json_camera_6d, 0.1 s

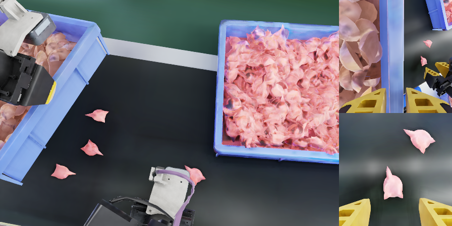R -5 173 746, 12 -14 98, 98 20 -9, 44. L -189 -34 627, 48 24 84, 81 25 -53, 14. Camera 800, 0 -38 -93
{"right": {"position": [-0.005, 0.173, 0.746], "rotation": [0.178, -0.970, -0.166, 0.976, 0.196, -0.094], "gripper": 0.044}, "left": {"position": [-0.189, -0.034, 0.627], "rotation": [0.339, -0.937, 0.078, 0.809, 0.249, -0.532], "gripper": 0.014}}

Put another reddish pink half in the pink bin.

{"right": {"position": [-0.005, 0.173, 0.754], "rotation": [0.178, -0.970, -0.164, 0.977, 0.194, -0.091], "gripper": 0.045}, "left": {"position": [-0.186, -0.035, 0.625], "rotation": [0.335, -0.939, 0.072, 0.799, 0.243, -0.549], "gripper": 0.000}}
